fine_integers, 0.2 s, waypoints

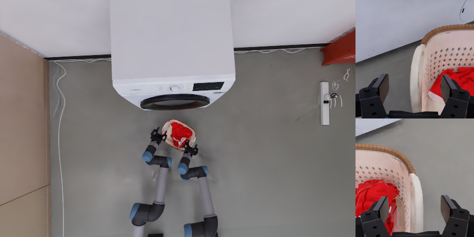R 907 -129 176, 60 -37 -71, -53 -85 1, 59. L 1037 128 174, 71 -40 -58, -49 -87 0, 58. Camera 1030 -2 1649, 7 -1 -100, -5 -100 0
90719,-12939,17580,26198,-7433,10741,5905,103714,12814,17387,25225,-6553,12982,5794

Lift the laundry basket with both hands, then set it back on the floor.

88791,-11789,20649,26185,-7450,10741,8493,101530,14248,20127,25225,-6557,12997,8500
